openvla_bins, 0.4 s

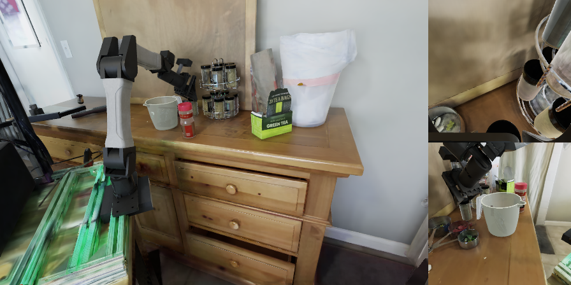R -109 -214 1026, 68 23 70, 63 31 -71, 59. Camera 355, -8 -89 -46

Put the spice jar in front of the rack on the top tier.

127 126 126 128 128 128 76
